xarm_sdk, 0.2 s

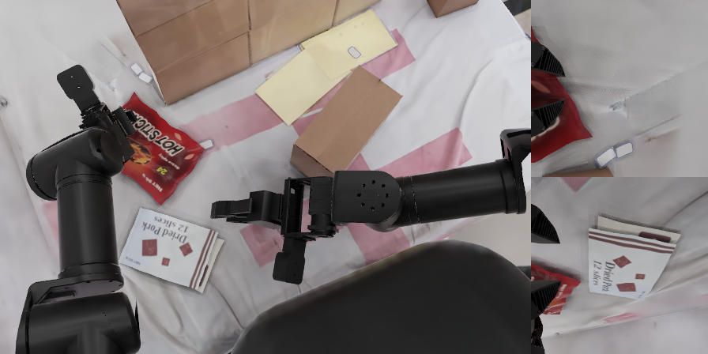R 318 40 82, 39 65 -65, 33 56 76, 39. L 609 169 42, 51 3 -86, 7 -100 0, 24. Camera 152 29 976, 21 -10 -97, -44 -90 0
right.set_servo_cartesian([318.1, 39.6, 82.2, 130.4, 0.0, 149.2])
right.set_gripper_position(347)
left.set_servo_cartesian([608.7, 168.7, 42.3, 179.8, -30.7, 4.4])
left.set_gripper_position(219)

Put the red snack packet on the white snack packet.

right.set_servo_cartesian([375.6, 52.0, 73.8, 130.8, 0.2, 140.2])
right.set_gripper_position(481)
left.set_servo_cartesian([601.1, 169.8, 32.8, 180.0, -29.7, 4.2])
left.set_gripper_position(215)
